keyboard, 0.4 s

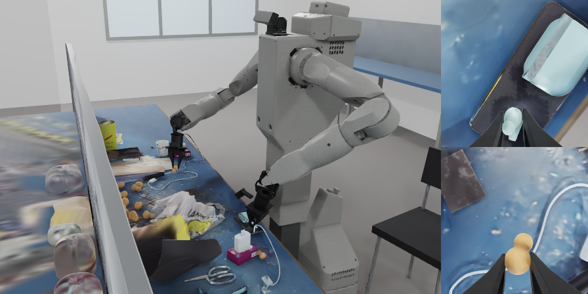R -211 791 1899, -4 90 -44, -100 -2 4, 22. L 125 851 1469, -26 95 17, 58 1 82, 18. Camera 879, 0 34 94, 100 0 0

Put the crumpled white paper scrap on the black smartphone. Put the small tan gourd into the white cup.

R> a6 r4 w21 i1 q1 x3 L> d1 r9 z16
